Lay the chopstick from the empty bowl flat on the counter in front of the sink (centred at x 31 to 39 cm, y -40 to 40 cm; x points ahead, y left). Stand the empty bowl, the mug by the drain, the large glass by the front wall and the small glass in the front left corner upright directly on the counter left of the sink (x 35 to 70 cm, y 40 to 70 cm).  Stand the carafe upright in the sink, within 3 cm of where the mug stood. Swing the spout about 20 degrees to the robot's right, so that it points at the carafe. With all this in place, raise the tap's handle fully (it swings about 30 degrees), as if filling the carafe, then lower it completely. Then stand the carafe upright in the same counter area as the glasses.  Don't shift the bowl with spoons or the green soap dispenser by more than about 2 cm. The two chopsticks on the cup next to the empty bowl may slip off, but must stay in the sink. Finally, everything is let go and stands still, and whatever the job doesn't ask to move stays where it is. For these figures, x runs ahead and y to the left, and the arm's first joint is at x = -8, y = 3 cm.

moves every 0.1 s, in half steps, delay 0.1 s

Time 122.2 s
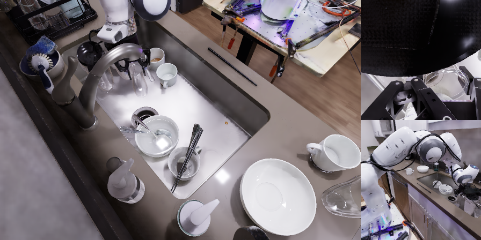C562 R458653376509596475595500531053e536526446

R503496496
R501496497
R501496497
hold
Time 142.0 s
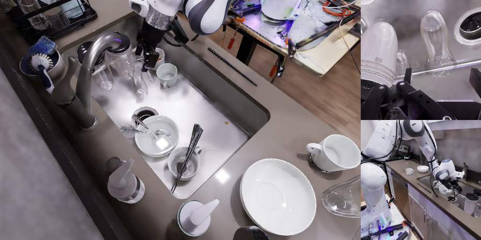C562 R462638378457589486537503407079e564507420

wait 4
R490518494
R481536489
R471554485
R457570481
R450574480
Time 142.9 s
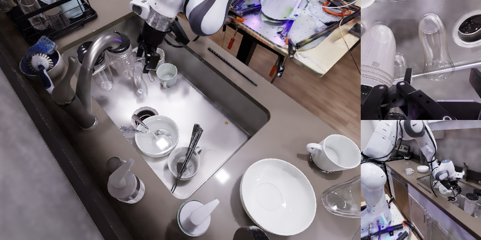C562 R462641378458590486537503407079e563509419

R446572480
R451560481
R456548483
R459540484
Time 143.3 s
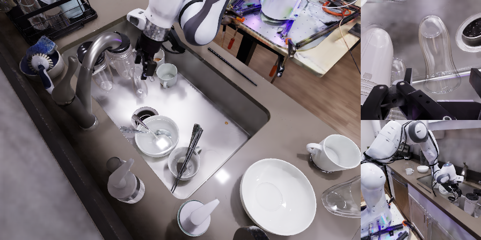C562 R459648377458590486537503407079e559515418

R464536484
R467528487
R472522487
R475518490
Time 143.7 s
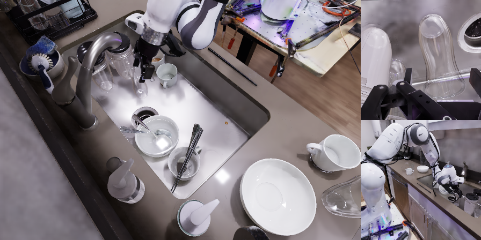C562 R457651376458590486537503407079e557518417

R477514489
R478514491500500504460
R480514492500500504460
R481514493500500504460
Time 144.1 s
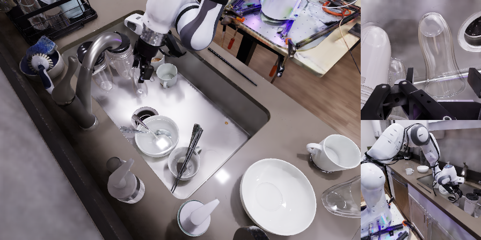C562 R457651375458590486537503407070e557519417

R488510497500500504460
R493506499501500502460
R498504501500500500460
R502504504501500497460
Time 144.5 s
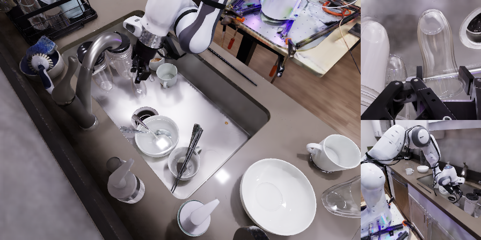C562 R455652374456588485537504407053e556521416

R502504504501500497460
R504504503
R504504503
R505504502
R506504504
